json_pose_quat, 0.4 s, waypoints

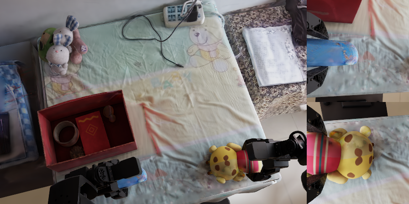R 276 -260 34, 6 33 -94, 99 -17 0, 76. L 319 150 58, 3 -32 -95, -100 -4 -2, 60. Camera 210 76 1014, 34 -8 -94, -24 -97 0
{"right": {"position": [0.276, -0.260, 0.034], "rotation": [0.110, -0.753, -0.636, -0.132], "gripper": 0.076}, "left": {"position": [0.319, 0.150, 0.058], "rotation": [0.107, 0.710, -0.685, 0.122], "gripper": 0.060}}

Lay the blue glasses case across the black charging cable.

{"right": {"position": [0.274, -0.261, 0.031], "rotation": [0.113, -0.755, -0.633, -0.128], "gripper": 0.051}, "left": {"position": [0.320, 0.155, 0.060], "rotation": [0.108, 0.711, -0.683, 0.129], "gripper": 0.037}}
